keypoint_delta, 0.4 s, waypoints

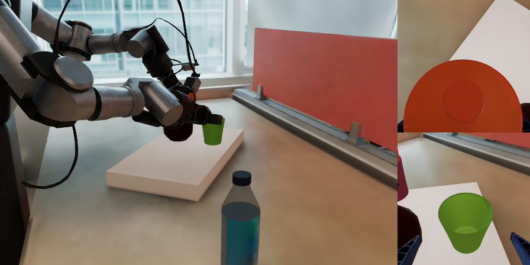R 18 328 1149, 43 34 84, 89 0 -46, 103. L -51 339 1359, 52 84 17, 30 0 -95, 75. Camera 467, 0 31 95, 100 1 0

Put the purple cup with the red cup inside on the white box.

R500500500496500502504500498 L499524500492501520506501480
